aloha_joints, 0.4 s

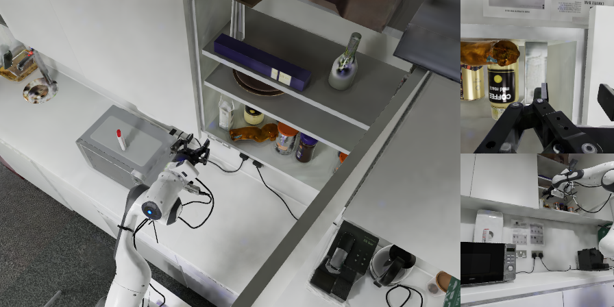R joints 6 -26 4 -97 5 150 -3, 538 121 741, 96 19 -19, -20 98 -1, 59. Camera -42 -391 1862, 45 29 -85, 56 -83 1
[0.097, -0.453, 0.076, -1.688, 0.081, 2.619, -0.046, 0.67]

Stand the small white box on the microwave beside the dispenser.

[0.100, -0.336, 0.013, -1.487, 0.100, 2.519, -0.080, 0.67]
